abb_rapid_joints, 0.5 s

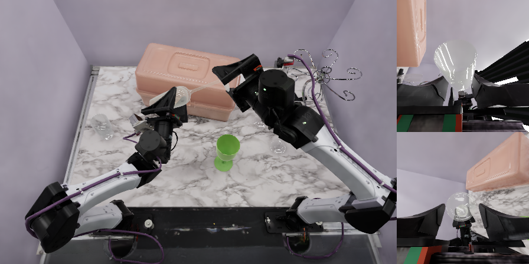R joints 46 74 86 -25 25 69, 312 -38 418, 91 35 -21, -2 -48 -88, 91. L joints -47 65 33 46 -42 -107, 313 103 344, 98 -7 17, -13 45 89, 59. Camera -164 56 955, 50 -2 -87, -2 -100 2
T_ROB_R: MoveAbsJ [45.7,73.7,85.7,-25.0,24.8,69.1], vmax, fine, tool0;
T_ROB_R: g_MoveTo 90.7;
T_ROB_L: MoveAbsJ [-47.2,64.6,32.6,45.6,-42.1,-107.0], vmax, fine, tool0;
T_ROB_L: g_MoveTo 58.8;

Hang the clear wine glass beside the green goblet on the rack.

T_ROB_R: MoveAbsJ [45.0,73.7,85.7,-23.7,23.8,68.3], vmax, fine, tool0;
T_ROB_R: g_MoveTo 38.7;
T_ROB_L: MoveAbsJ [-47.1,64.6,32.6,45.5,-42.0,-106.8], vmax, fine, tool0;
T_ROB_L: g_MoveTo 18.0;
